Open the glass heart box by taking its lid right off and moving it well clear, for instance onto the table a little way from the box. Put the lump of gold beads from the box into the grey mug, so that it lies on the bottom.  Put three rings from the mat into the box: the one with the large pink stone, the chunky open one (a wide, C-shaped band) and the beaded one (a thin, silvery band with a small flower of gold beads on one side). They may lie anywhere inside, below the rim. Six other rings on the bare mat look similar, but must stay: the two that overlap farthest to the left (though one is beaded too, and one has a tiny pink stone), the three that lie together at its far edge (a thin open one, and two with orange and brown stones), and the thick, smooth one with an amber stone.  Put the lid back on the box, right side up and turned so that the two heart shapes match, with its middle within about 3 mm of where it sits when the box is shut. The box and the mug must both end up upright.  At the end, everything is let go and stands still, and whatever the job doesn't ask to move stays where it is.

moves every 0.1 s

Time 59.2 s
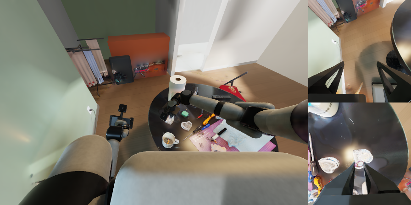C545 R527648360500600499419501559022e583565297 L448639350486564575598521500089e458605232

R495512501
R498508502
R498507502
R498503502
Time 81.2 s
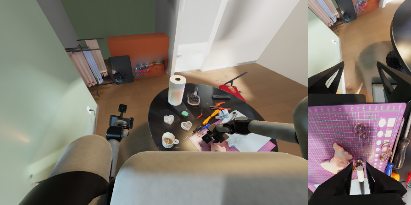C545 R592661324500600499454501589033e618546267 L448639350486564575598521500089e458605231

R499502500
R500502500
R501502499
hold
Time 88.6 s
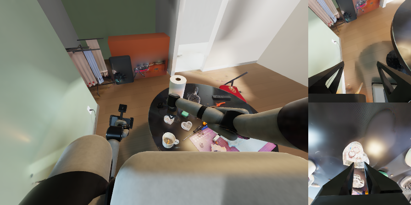C545 R531654365500600500532500595026e571572298 L448639350486564575598521500089e458605232

R506475495500493500500
R512478492499486500500
R523489488499479500540
R527496488499474499540
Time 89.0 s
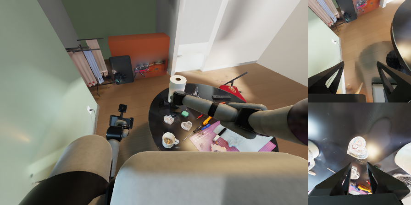C545 R534646363499600501509499600049e582566296 L448639350486564575598521500089e458605232

R529500485499472499540
R529501484499472499531
R529499486499473499519
R529499486499473499507
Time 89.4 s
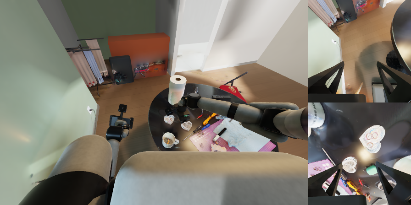C545 R544647357499600499468501595088e594560292 L448639350486564575598521500089e458605232

R527499487500472499500
R528499488501472499500
R524500489500474499500
R521501491500476499500
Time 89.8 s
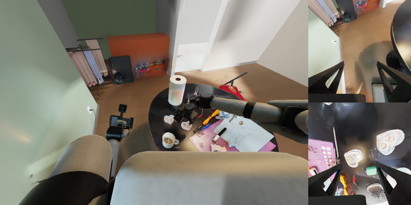C545 R552647352499600499433500575088e601554288 L448639350486564575598521500089e458605232

R516510494500485499500
R514518495500494499500
R507517496
R500514495
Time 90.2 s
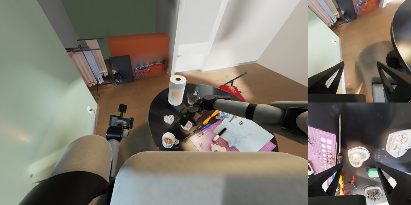C545 R557652351501600500427501568088e601554288 L448639350486564575598521500089e458605232

R497510498
R499509499
R499505499
R499502499
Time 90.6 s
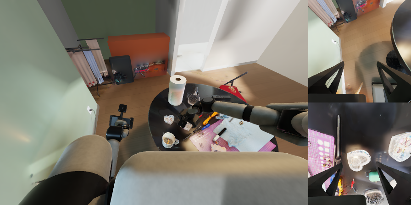C545 R556655350501600499426501568088e600556288 L448639350486564575598521500089e458605232

hold
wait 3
R500506499
R500512499
R499514498
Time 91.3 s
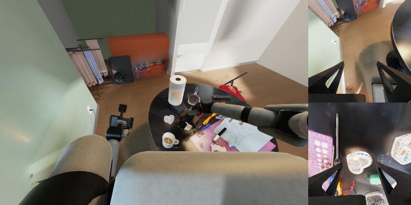C545 R557658350501600499426501567088e599558288 L448639350486564575598521500089e458605232

R498511500
R498508502
R499506502
R499503501
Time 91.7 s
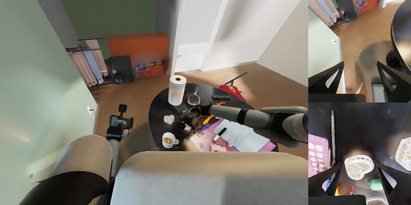C545 R556662350501600499426501567088e598561288 L448639350486564575598521500089e458605232

hold
R500498502501500501475
R501498502501500501475
R501498501500501500486
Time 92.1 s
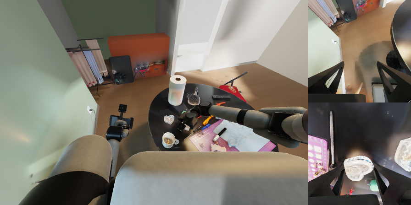C545 R556662350500600499426500567069e598561288 L448639350486564575598521500089e458605232

R501498501500501500495
R501498501500500500495
R501498500500500500495
R501498500500500500505
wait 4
R500490500
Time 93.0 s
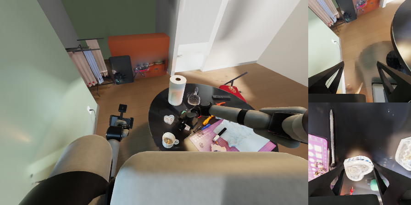C545 R556662350500600499426500567069e598560288 L448639350486564575598521500089e458605232

R500481500
R495465501
R491454505
R467465514
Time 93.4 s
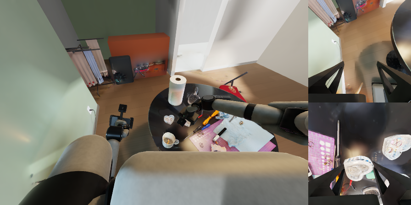C545 R553649352500600500426500568069e600555289 L448639350486564575598521500089e458605232

R447482521500499499500
R431492521
R430493521500497501500
R451501517
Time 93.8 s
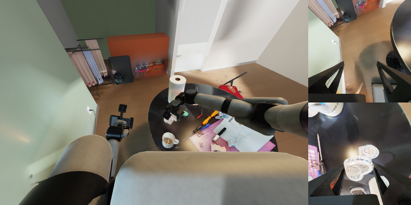C545 R533646359500600499425501566069e588559296 L448639350486564575598521500089e458605232

R468510510
R486513504
R493512500
R496508500
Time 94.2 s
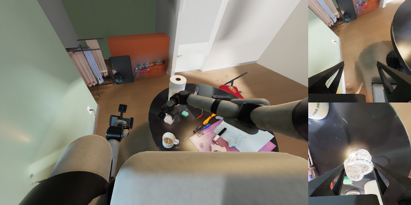C545 R526651362501600499425502566069e580563299 L448639350486564575598521500089e458605232

R496506501
R496503501
R496501500
R496498501
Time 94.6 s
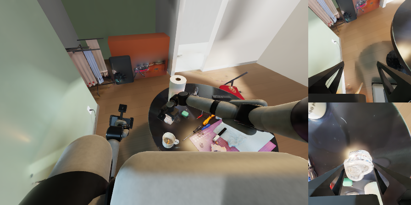C545 R526652362501600499425501566069e579564299 L448639350486564575598521500089e458605232

R497498501
R497498501
R497498501
R498498501
R499499501
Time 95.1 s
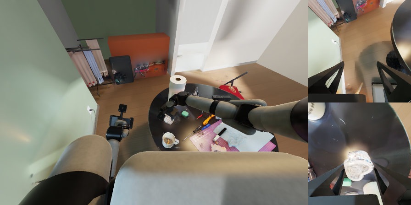C545 R525652362500600499425501566069e579564299 L448639350486564575598521500089e458605232

hold
hold
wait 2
R500502500
R500505499
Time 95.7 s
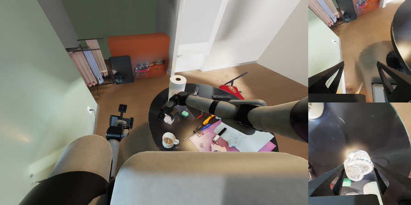C545 R525653362500600500425501566069e579564299 L448639350486564575598521500089e458605232

R500506499
R499506499
R499503500
hold
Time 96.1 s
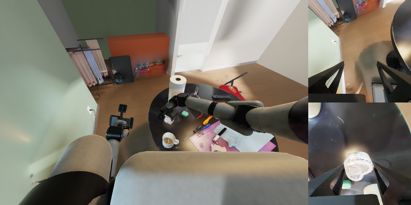C545 R525655362500600499425501566069e578565299 L448639350486564575598521500089e458605232

hold
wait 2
R501502500
R500504500
R500503499
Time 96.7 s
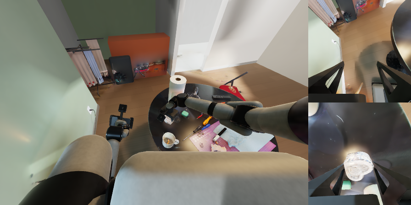C545 R525656362500600499425501566069e577565299 L448639350486564575598521500089e458605232

hold
hold
hold
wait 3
R500499500500499500517
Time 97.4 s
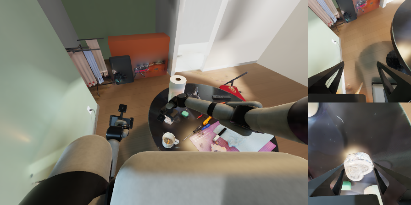C545 R525656362500600499425501566071e577566299 L448639350486564575598521500089e458605232

R500499500500499500517
R500499500500500500512
hold
hold
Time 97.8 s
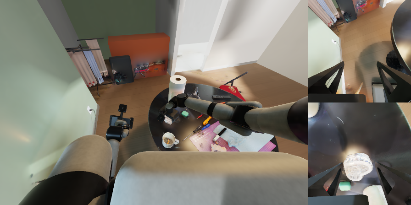C545 R525656362500600499424500565085e577566299 L448639350486564575598521500089e458605232

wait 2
R501494500
R501488500
R501483499
R502480499
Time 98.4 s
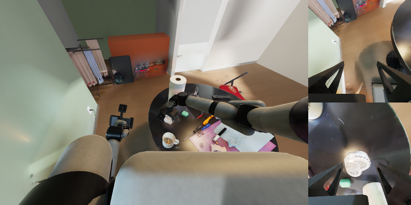C545 R524652362499600500425499566085e579564299 L448639350486564575598521500089e458605232

R502475498
R503471497
R503475497
R503481498
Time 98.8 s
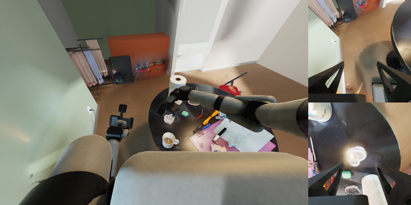C545 R524642363499600501425499566085e583560299 L448639350486564575598521500089e458605232

R503492496
R502498495
R502501495
R501501495
R501501495
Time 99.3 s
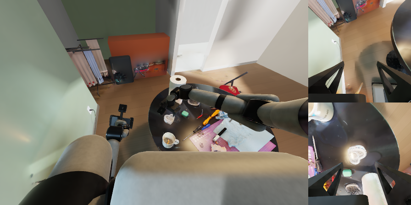C545 R525640363499600500425499566085e583559299 L448639350486564575598521500089e458605232

R501501495
R501500497
hold
hold
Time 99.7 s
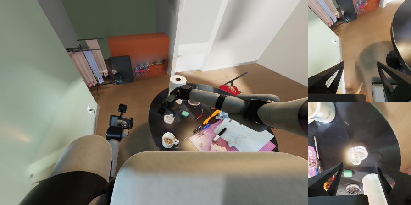C545 R525640362500600499425500566085e584559299 L448639350486564575598521500089e458605232

hold
hold
hold
hold
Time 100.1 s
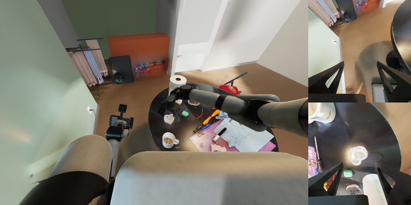C545 R525640362500600499425500566085e584559299 L448639350486564575598521500089e458605232

hold
hold
hold
hold
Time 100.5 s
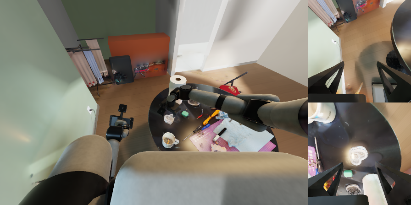C545 R525640362500600499425500566085e584559299 L448639350486564575598521500089e458605232

hold
hold
hold
hold
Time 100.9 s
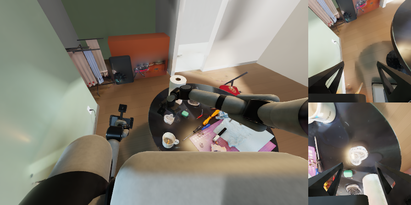C545 R525640362500600499425500566085e584559299 L448639350486564575598521500089e458605232

done
